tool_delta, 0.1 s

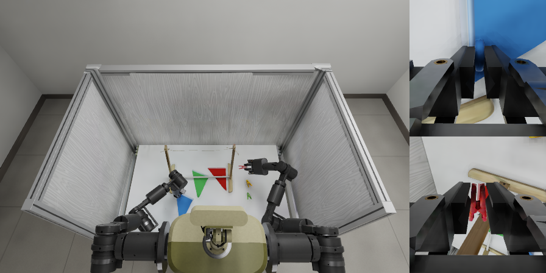R 256 1353 666, -36 84 40, 4 45 -89, 16. L -196 1527 546, 0 100 1, -44 1 -90, 8. Camera 1543, -1 83 56, 100 1 0

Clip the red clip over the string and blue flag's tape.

R491454463502498477499 L500500500500500500492
